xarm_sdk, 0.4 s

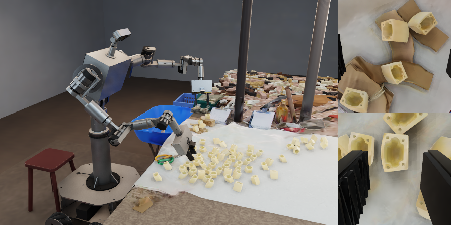R 575 -240 72, 34 36 -87, 3 -93 -38, 35. L 482 317 179, 17 -36 -92, -90 -43 1, 72. Camera 967 -1676 858, -32 88 -34, 94 34 0
right.set_servo_cartesian([575.4, -239.7, 71.7, -156.6, -19.1, -6.2])
right.set_gripper_position(418)
left.set_servo_cartesian([481.9, 317.3, 178.6, 179.7, -23.6, -64.7])
left.set_gripper_position(846)

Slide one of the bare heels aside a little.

right.set_servo_cartesian([580.7, -234.5, 60.3, -155.5, -18.9, -6.6])
right.set_gripper_position(410)
left.set_servo_cartesian([483.3, 319.5, 177.8, 179.9, -24.0, -64.9])
left.set_gripper_position(850)
